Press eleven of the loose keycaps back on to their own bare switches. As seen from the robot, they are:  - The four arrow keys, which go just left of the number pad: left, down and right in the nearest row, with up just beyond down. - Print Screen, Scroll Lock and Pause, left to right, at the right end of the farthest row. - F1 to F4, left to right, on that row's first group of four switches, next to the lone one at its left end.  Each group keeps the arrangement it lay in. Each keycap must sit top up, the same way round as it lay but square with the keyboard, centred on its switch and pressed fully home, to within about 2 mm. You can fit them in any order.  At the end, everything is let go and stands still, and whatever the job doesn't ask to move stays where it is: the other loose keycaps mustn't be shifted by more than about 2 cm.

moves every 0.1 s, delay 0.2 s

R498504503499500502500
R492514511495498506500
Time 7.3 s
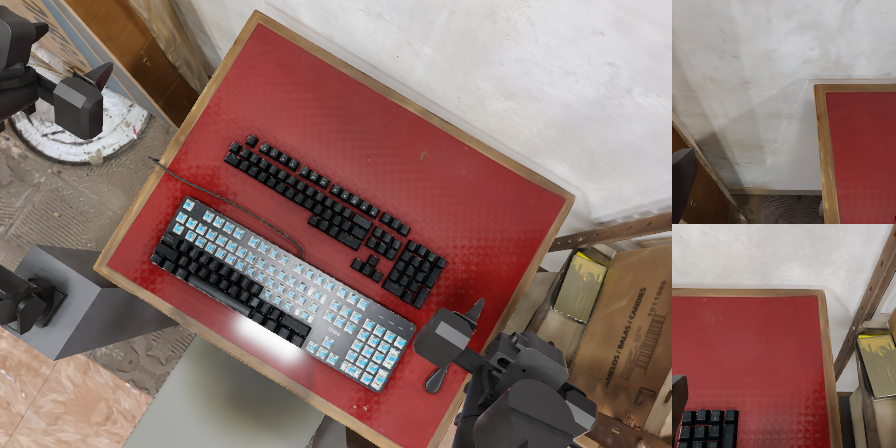C584 R550658236541568561583500445087 L423653316538562569586504449086

R482528521490496511500
R472542529485495515500
R464552531481496517500
R456558528477497518500
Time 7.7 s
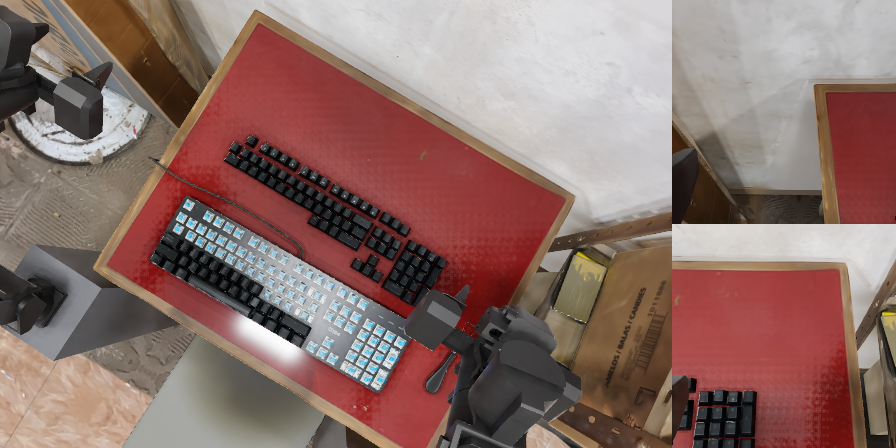C584 R544668242529580552585503447086 L423653316538562569586504449086

R451561523475497516500
R449561516474498514500
R451556509476499511500
R457547502478500508500
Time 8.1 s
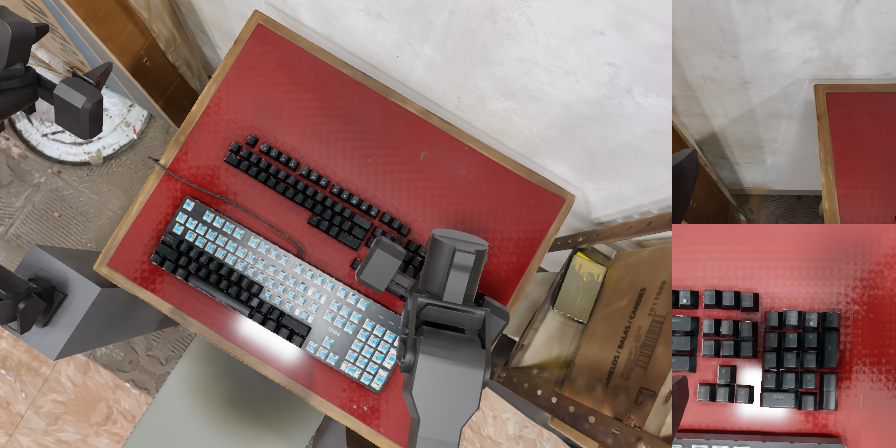C584 R525692251508597522586504449086 L423653316538562569586504449086

R467535499483500505500
R480522498489500503500
R493508500496500501500
hold
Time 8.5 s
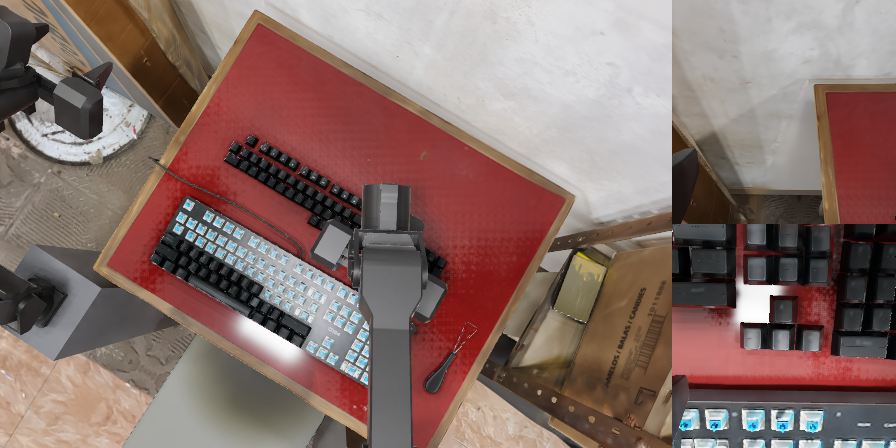C584 R512705251501600498586498449086 L423653316538562569586504449086

hold
hold
hold
R500505500501500500460
R500510500501500500460
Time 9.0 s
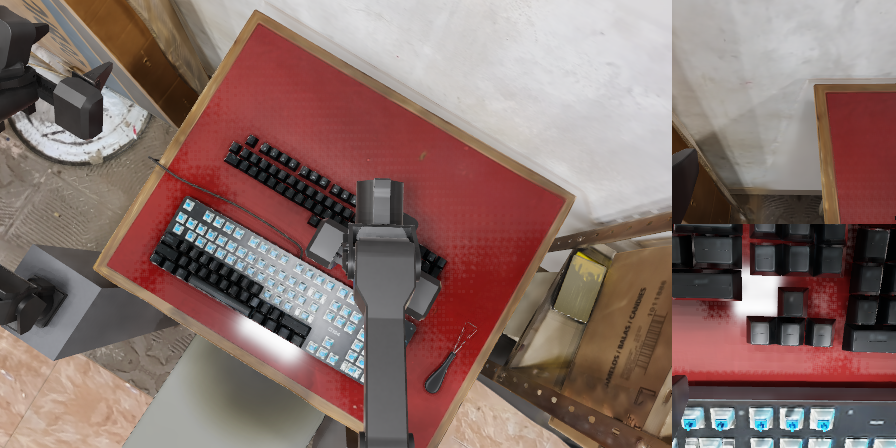C584 R511707251500600496586498449086 L423653316538562569586504449086

R500511500500501500460
R500510501500501500465
R500509500500500500487
R500508500500500500495
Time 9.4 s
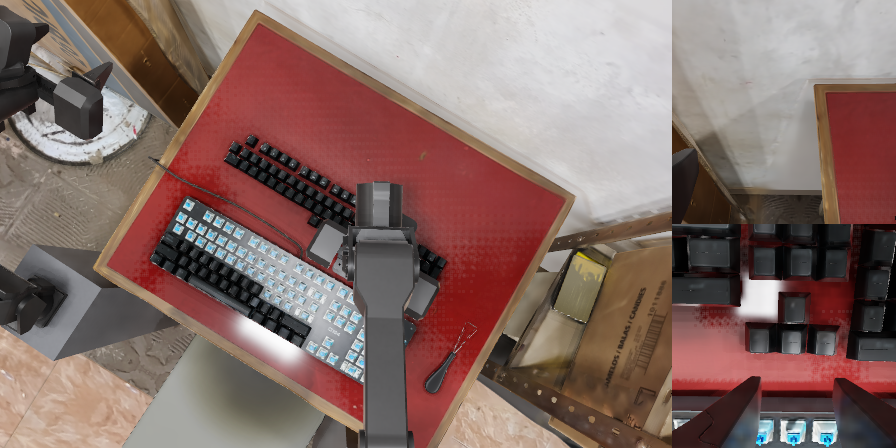C584 R511710251500600497585498448021 L423653316538562569586504449086

R500506500500500500505
R500506500
R500506500
R499506500
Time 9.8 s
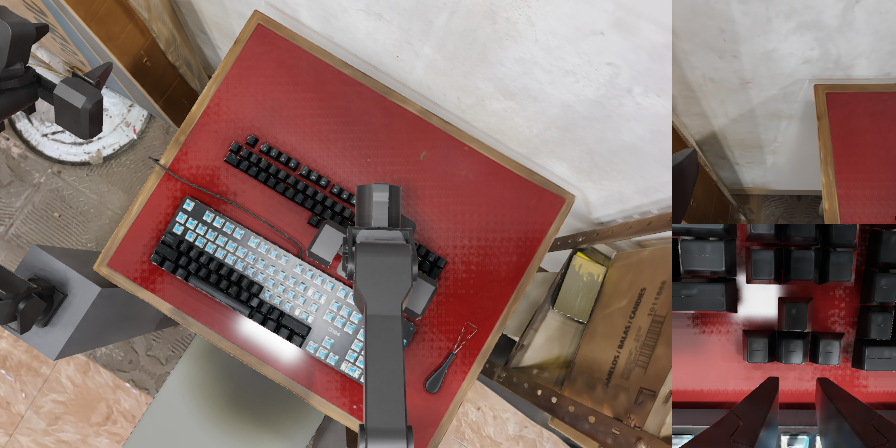C584 R511713251500600497585498448014 L423653316538562569586504449086

R500505500
R500505500
R500505500
R500505499500501500500
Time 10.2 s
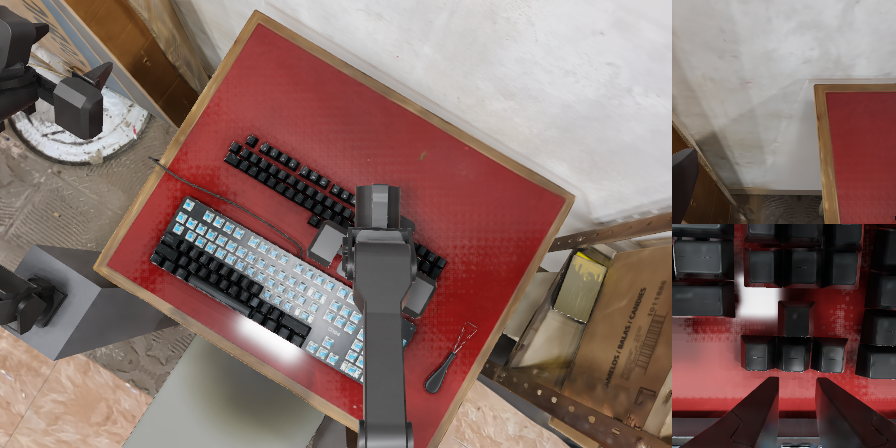C584 R511715251500600497585498448014 L423653316538562569586504449086

R500505499
R500505500
R500504500
R500505500
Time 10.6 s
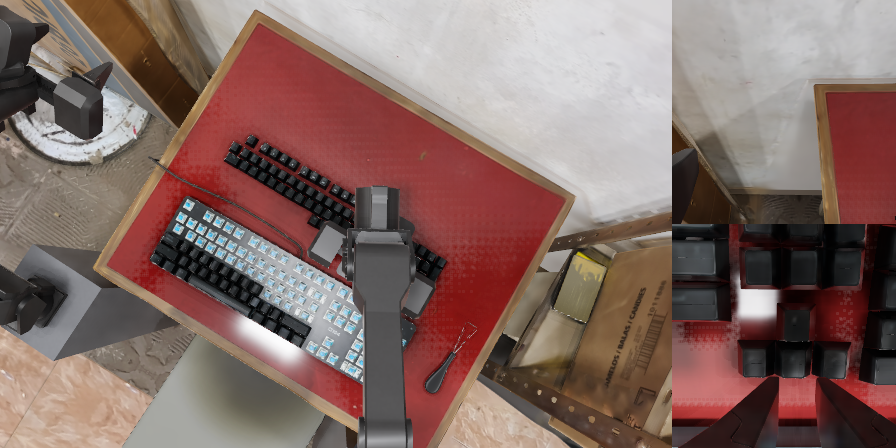C584 R511717251500600497585498447014 L423653316538562569586504449086

R500505500
R500505500
R500503500
hold
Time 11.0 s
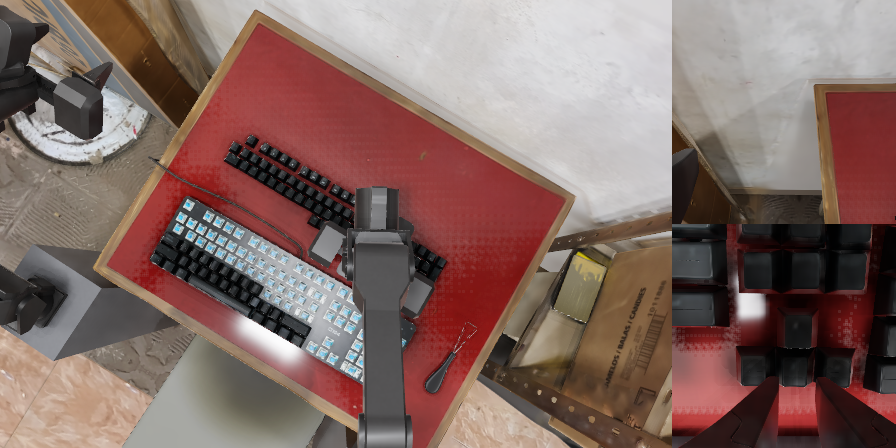C584 R511718251500600497585498447014 L423653316538562569586504449086

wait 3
R500502501
R500503501499501500500
R500505501
R500507501
